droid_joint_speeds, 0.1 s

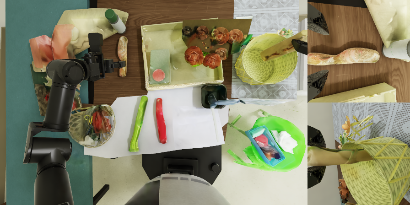R joints -40 -69 54 -68 109 -17 -38, 547 -436 214, 62 52 -59, -46 85 28, 37. L joints -36 39 -29 -74 74 69 29, 519 321 89, 33 -2 -94, -6 -100 0, 76. Camera 303 -6 934, 2 15 -99, 0 -99 -15

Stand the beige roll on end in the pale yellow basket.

[0.01, 0.04, 0.01, 0.05, 0.02, 0.04, -0.01, 0.65, 0.00, 0.00, 0.00, 0.00, 0.00, 0.00, 0.00, 0.18]
